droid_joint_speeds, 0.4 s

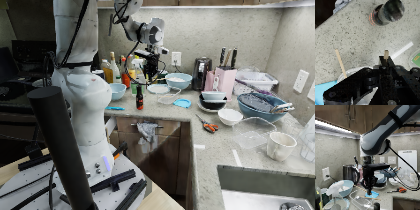R joints 1 10 19 -120 5 125 19, 508 210 178, -13 8 -99, 2 100 8, 5. Camera -192 -524 544, 64 61 -47, 69 -72 0

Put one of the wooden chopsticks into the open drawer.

[0.02, 0.02, -0.02, 0.02, 0.00, -0.02, 0.02, 1.00]
